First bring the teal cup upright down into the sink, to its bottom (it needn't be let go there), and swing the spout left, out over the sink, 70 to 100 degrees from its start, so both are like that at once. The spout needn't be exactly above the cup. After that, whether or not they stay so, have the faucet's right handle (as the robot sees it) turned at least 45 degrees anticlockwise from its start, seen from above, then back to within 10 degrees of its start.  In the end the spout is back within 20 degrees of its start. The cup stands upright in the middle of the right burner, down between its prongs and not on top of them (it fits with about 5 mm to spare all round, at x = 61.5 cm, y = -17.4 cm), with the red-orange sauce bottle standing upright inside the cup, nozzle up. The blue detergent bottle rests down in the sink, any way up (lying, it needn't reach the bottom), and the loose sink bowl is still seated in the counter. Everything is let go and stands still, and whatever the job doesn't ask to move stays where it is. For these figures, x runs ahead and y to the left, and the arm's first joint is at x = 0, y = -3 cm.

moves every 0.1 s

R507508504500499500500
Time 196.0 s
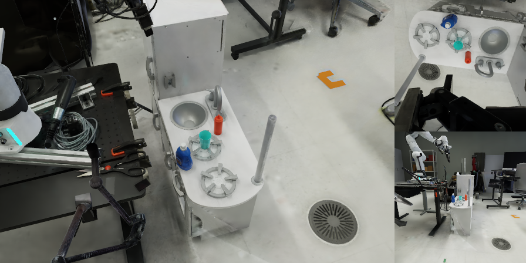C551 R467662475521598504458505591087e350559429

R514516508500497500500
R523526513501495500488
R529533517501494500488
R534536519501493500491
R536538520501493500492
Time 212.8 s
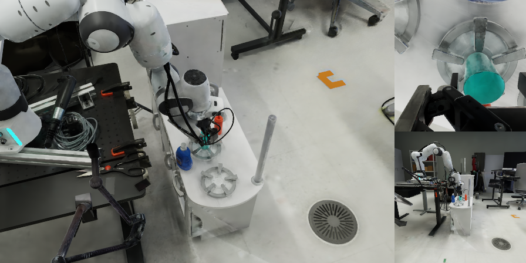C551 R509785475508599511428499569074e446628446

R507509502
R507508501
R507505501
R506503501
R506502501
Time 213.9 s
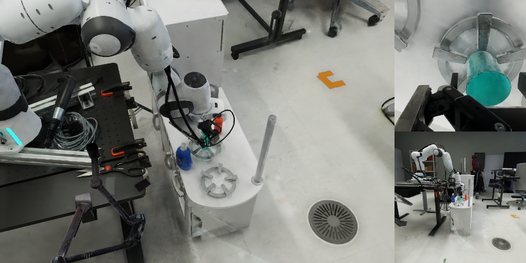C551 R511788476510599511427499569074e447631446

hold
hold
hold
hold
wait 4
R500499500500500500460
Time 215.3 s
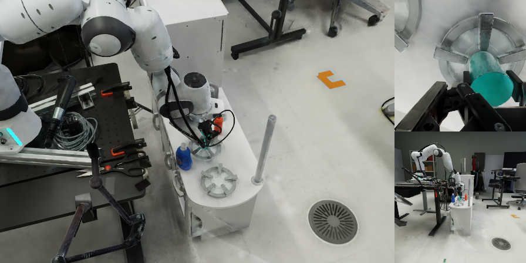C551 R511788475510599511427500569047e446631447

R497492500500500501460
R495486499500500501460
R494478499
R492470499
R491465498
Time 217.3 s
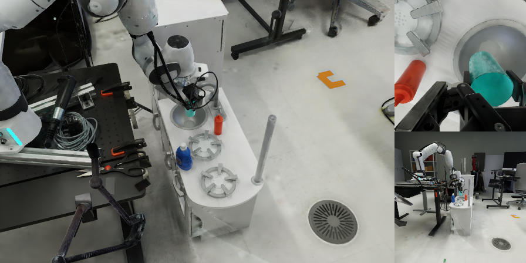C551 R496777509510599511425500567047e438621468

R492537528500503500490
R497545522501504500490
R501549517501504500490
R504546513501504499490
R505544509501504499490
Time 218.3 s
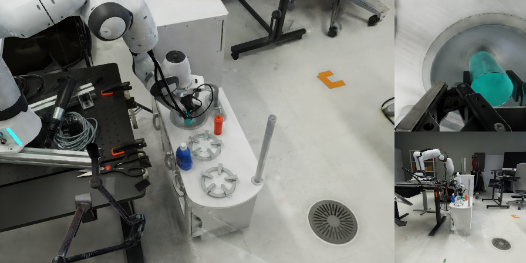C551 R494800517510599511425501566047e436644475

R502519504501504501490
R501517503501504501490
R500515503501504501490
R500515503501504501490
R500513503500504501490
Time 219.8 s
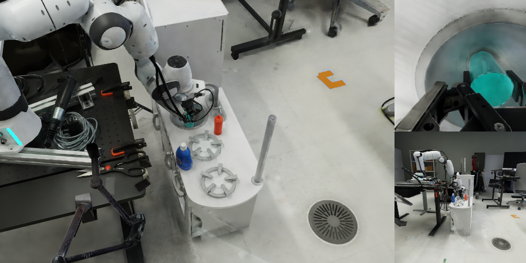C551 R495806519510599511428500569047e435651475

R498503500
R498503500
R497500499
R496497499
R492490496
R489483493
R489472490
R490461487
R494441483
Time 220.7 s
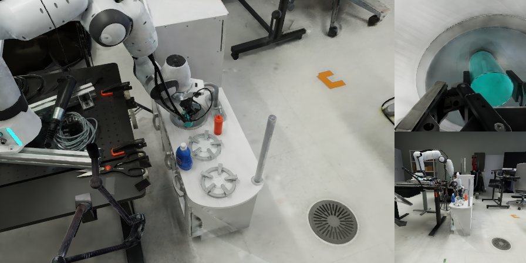C551 R494803518510599511428500569047e436647475

R496424479500499500490
R499417465
R496433468
R496436458500496501490
R497454453500495501490
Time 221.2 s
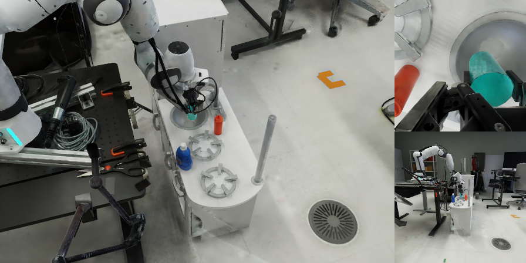C551 R498784509511599510429501571047e438629471

R500466449501494501490
R503474448501494501490
R500480462502494501490
R501482465502494500490
R503484466502493500490
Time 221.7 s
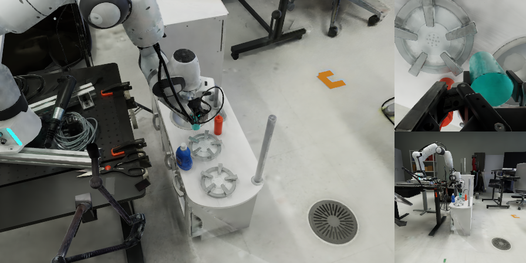C551 R502780492510599509428501569047e442623460

R506484462502493500490
R504484469502494500490
R505484467502494500490
R506484465502494500490
R508484462502493500490
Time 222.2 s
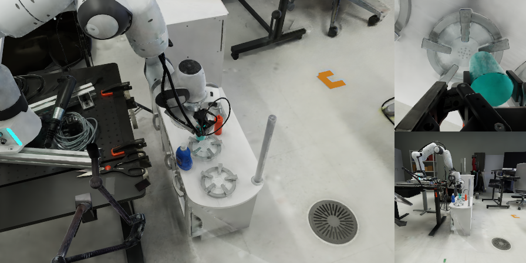C551 R507780479510599510427501568047e445623450

R505484469502494500490
R507485467502494501490
R508485466502493501490
R512485463502493500490
R511485470501494500490
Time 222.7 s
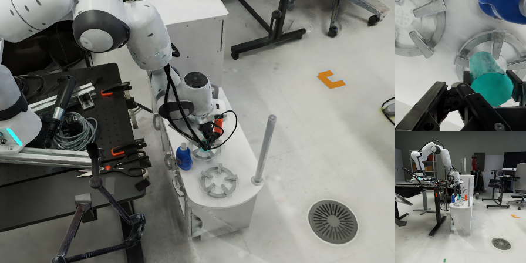C551 R511780464509599510425500566047e446623439

R512486468501494500490
R513487468501494500490
R515488464502493500490
R512489471502494499490
R514490468502494499490
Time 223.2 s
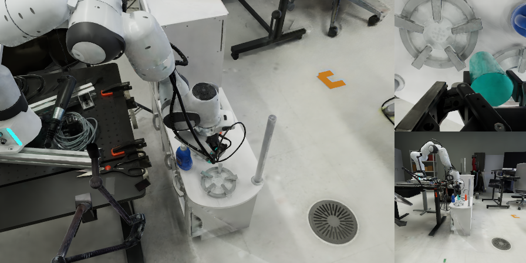C551 R516778451509599510424500565047e446623430

R515492466502494499490
R516493465502493499490
R514494472502494499490
R513499476502494499490
R511503481501494499490
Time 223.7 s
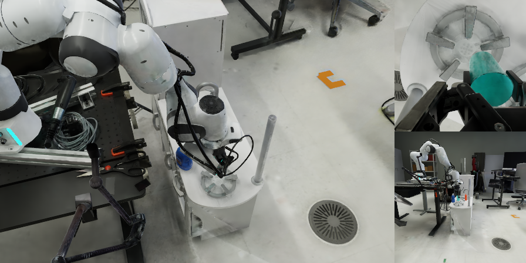C551 R521778438508599511423499563047e446625421

R511505485501495498490
R509504489501495498490
R507505493501495498490
R505505497501495499490
R504505499502495499490
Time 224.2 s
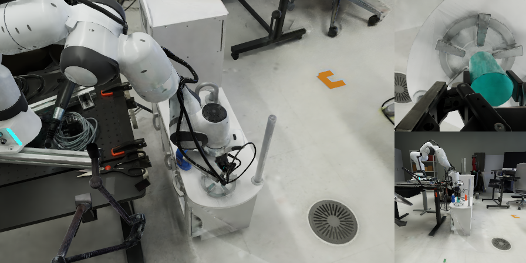C551 R522782435508599511422499563047e446629419

R504505499502496499490
R504504499501496498490
R504504499501496498490
R504502500501496498490
R504500499501496498490
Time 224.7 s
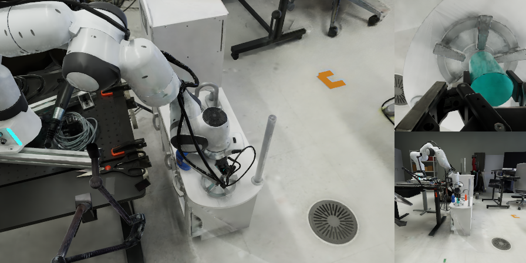C551 R522785435507599511422499563047e447632419

R504497500501496498490
R504495500501495498490
R504494500501495498490
R504494500501495498490
R503494500501496498490
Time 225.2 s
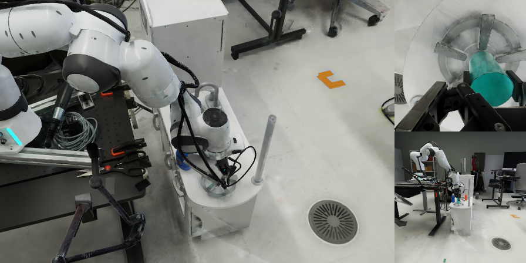C551 R523786435508599511421499561047e447633419

R502494499501497498490
R501495499
R500496499
R499497500
R499498501
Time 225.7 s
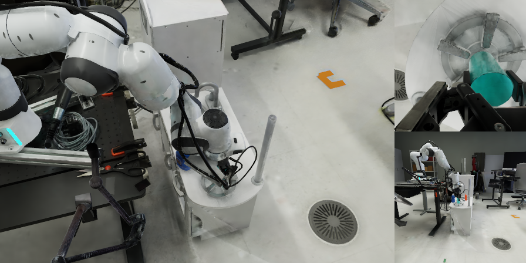C551 R524785434509599512420499560047e446633417

R499498501
R498498501
R498499500
R497499500
R498499500
R498498499
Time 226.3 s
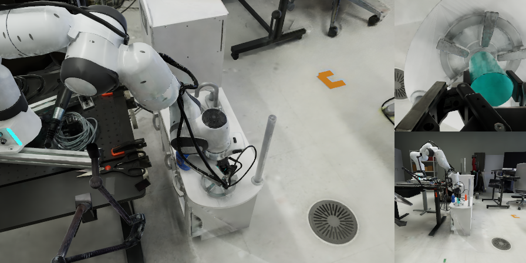C551 R523785435509599513420500559047e446633417

R499498499
R499498499
hold
hold
hold
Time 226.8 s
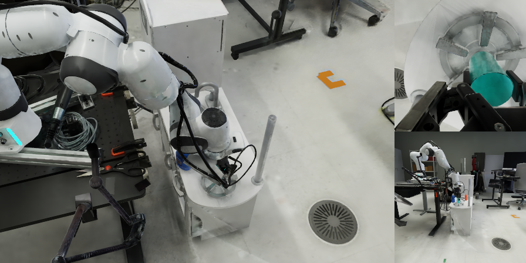C551 R523784435509599513420500559047e446632417

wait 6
R502502501
R503504501
R502507501
R502509501
R501512501
R501514501
R502513501
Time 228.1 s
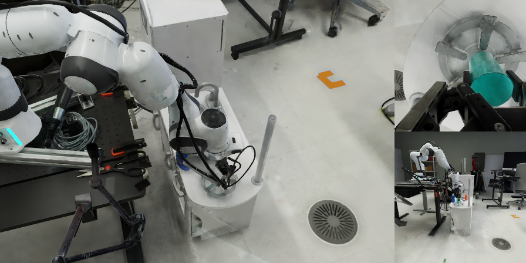C551 R522785434508599512419499559047e446633417

R503512501
R505510501
R505509501
R505509501
R505509501
R505509501
R505507501
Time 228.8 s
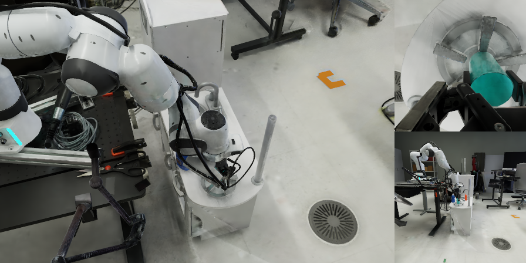C551 R522787435508599512419499559047e446634417

R504504501
R504501500
R502499500
hold
hold
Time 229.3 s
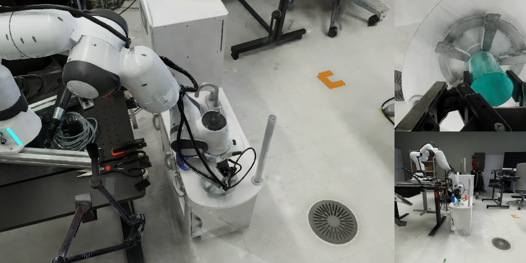C551 R523788435509599512420500560047e447636417

hold
R499500500500500501527
R499500500500500501527
R499500500500500501527
R499498499500500501520
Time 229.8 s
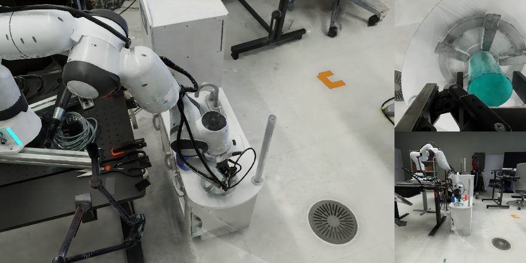C551 R523788435509599512420500560067e447635417

R500487499500500501511
R500475500
R499456507
R497439514
R492442529
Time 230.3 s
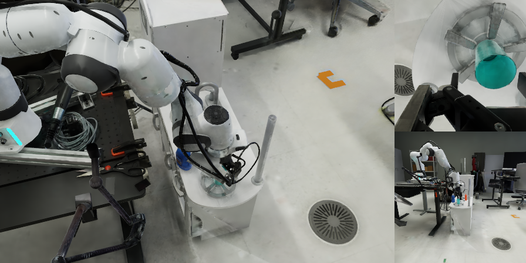C551 R527780436511599512420502560073e446631419

R487451541500499503500
R483463546500499504500
R482477549501499504500
R483485548500500503500
R485490546500500503500
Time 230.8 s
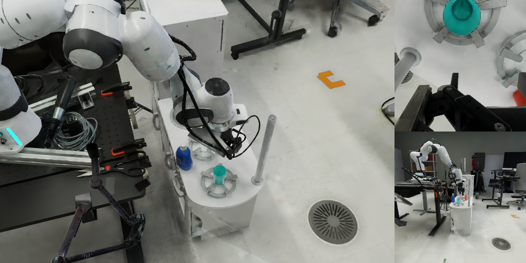C551 R527771454511599513420501559073e446622427

R487491532
R490491531499500502495
R492491531499500502495
R495491537
R496491530
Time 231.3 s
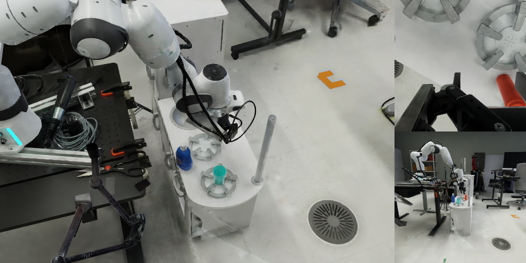C551 R525771469510599513419500559068e446622436

R497492532
R498494534
R498495537
R499496530
R499498528
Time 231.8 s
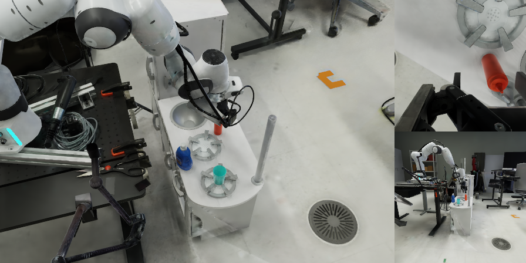C551 R524769482510599513419500559068e446622444

R500500523
R500501520
R500501518
R500501511
R500502509
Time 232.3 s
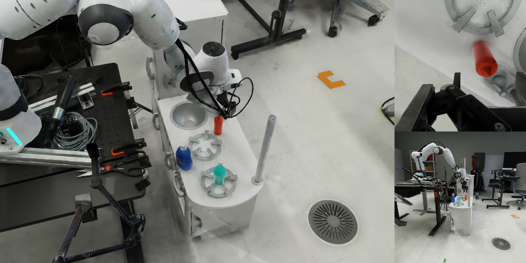C551 R525769492510599513419500559068e445624449

R500502507
R499503507
R499503507
R499505505
R499506503
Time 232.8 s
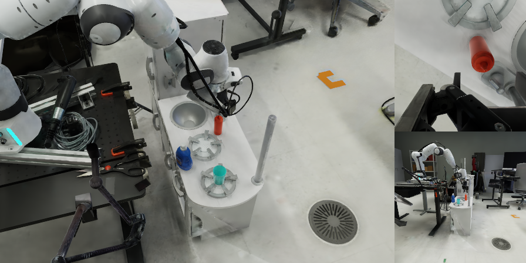C551 R525770495510599513419500559068e445626451

R499506501
R499506500
R499504499
R499502499
hold
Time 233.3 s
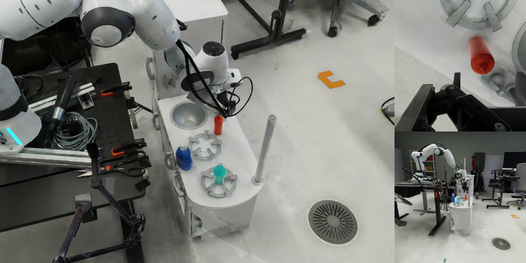C551 R525772495510599513419500559068e445627451

hold
hold
hold
hold
hold
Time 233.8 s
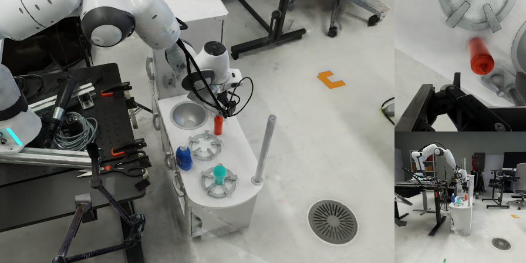C551 R525772495509599512420500560068e445627451

hold
R500508499500500500494
R500516499500500500494
R500516499500500500495
R501520500
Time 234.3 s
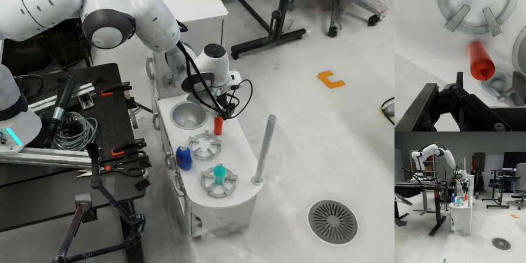C551 R524775494508599512420499560062e445629452

R502519501
R503518501
R504515501
R504513501501499499495
R504512501501499498495
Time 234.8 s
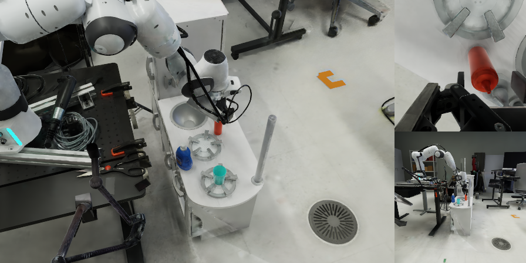C551 R524780494507599511420499560058e446634452

R504511501
R504510501
R504509501
R504507501
R504506501
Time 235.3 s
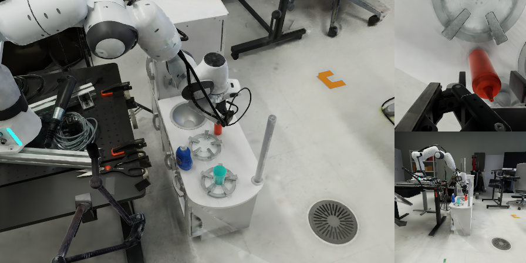C551 R524783494507599511420499560057e446637452

R504504502
R504503502
R504502501
R503502501
R503502500
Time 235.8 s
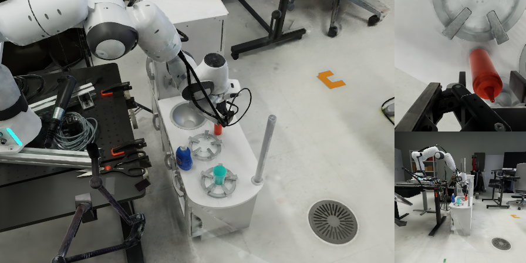C551 R524784494507599512420499560057e446638452

R503501501
R502501501
hold
hold
hold
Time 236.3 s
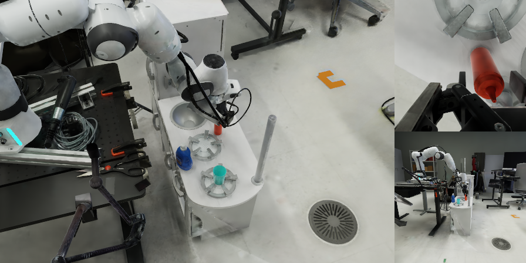C551 R525784495509599512419500559057e446639452

hold
R500500500500500501460
R500500499500500501460
R500500499500500501460
R499500499500500501460
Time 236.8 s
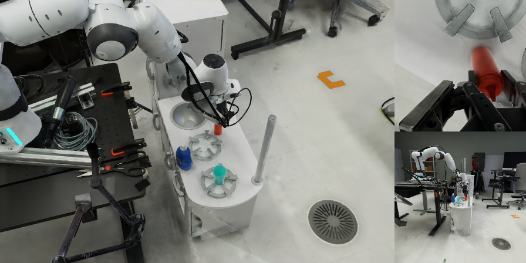C551 R525784495509599512419500559035e446639452

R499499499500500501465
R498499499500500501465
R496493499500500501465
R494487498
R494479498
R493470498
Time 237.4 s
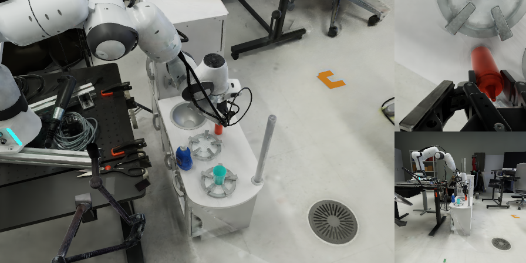C551 R526783495510599512419501559035e446637452

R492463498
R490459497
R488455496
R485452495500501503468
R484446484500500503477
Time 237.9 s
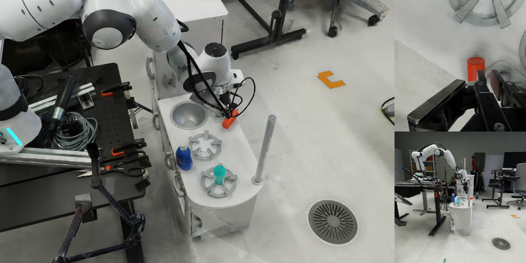C551 R528773495511599512419502559013e445629452

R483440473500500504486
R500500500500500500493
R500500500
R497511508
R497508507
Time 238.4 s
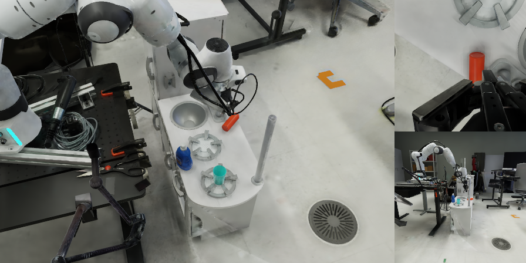C551 R528766492511599512419502559000e445623449

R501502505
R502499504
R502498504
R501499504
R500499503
